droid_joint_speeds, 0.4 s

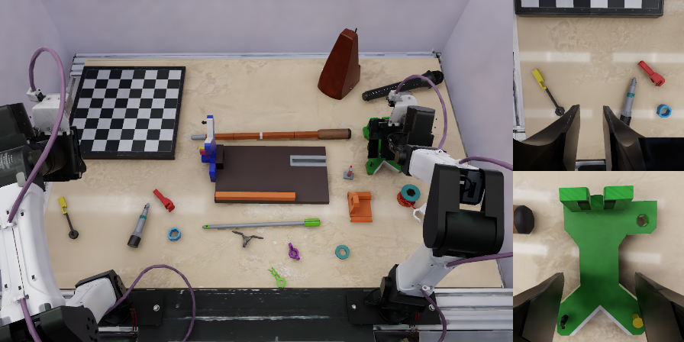R joints -8 95 46 6 -9 -7, 402 -339 44, 74 5 -67, 6 -100 -2, 69. L joints 20 61 69 -60 12 16, 244 363 232, 65 1 -76, 0 -100 -1, 21. Camera -165 -13 957, 48 1 -88, 0 -100 -1

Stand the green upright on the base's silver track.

[-0.01, 0.15, 0.01, 0.16, -0.01, 0.00, 0.21, 0.00, 0.00, 0.00, 0.00, 0.00, 0.00, 0.76]
